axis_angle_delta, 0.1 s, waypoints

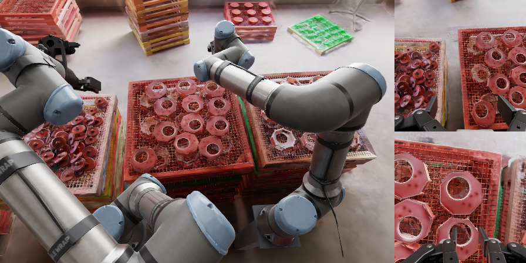R 660 -132 180, 17 -5 -98, 16 -98 8, 35. L 376 364 432, 48 0 -88, -1 -100 -1, 88. Camera -123 26 954, 53 -3 -85, -6 -100 0

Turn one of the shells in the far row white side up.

right position: 6.0 5.0 -6.6; rotation: -0.22 0.88 0.43 4.0; gripper: 3.5
